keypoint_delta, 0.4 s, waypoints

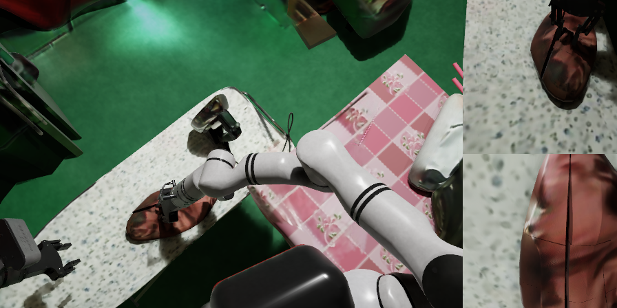R -182 977 175, -49 87 -9, 28 6 -96, 25. L -374 891 57, 35 91 24, 57 0 -82, 39. Camera 1038, 0 95 32, 100 0 0

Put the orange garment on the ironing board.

R499510498508501476494497524 L500500500497500504502500496
